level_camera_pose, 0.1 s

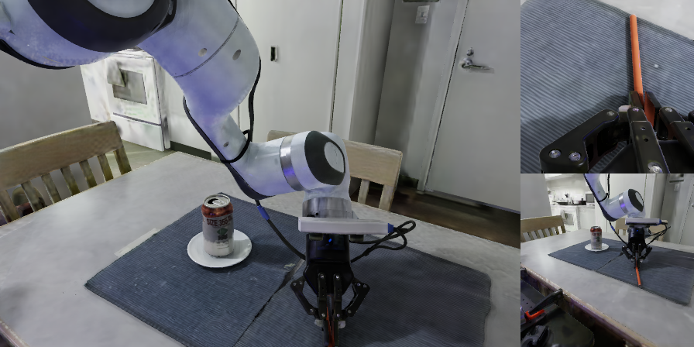R 111 469 387, -4 67 -74, -100 0 5, 7. Camera 487, 0 43 90, 100 0 0
R528617347496567426400500505007

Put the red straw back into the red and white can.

R527613347496567426400499505000
